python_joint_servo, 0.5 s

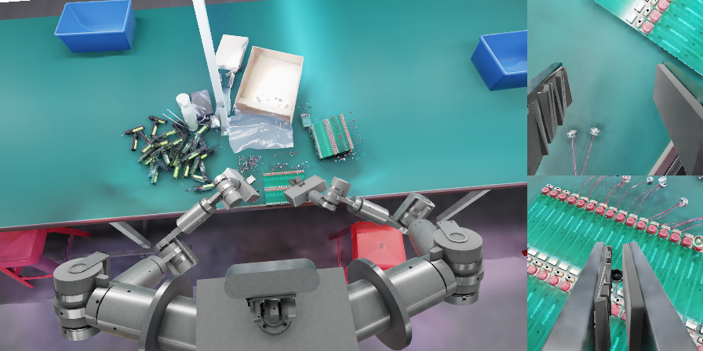R joints 136 -62 -144 -96 17 71 42, 530 -141 68, 69 35 -64, 44 -90 -2, 6. L joints 49 96 -47 -71 -17 84 -6, 515 39 63, 28 -38 -88, -81 -59 0, 42. Camera -105 10 1381, 46 -2 -89, -8 -100 -2
right.servo_j([2.374, -1.088, -2.507, -1.678, 0.301, 1.239, 0.736])
right.gripper.move(0.006)
left.servo_j([0.854, 1.673, -0.821, -1.243, -0.299, 1.464, -0.100])
left.gripper.move(0.042)

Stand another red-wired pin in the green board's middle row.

right.gripper.move(0.004)
left.servo_j([0.653, 1.774, -0.817, -0.840, -0.391, 1.654, -0.126])
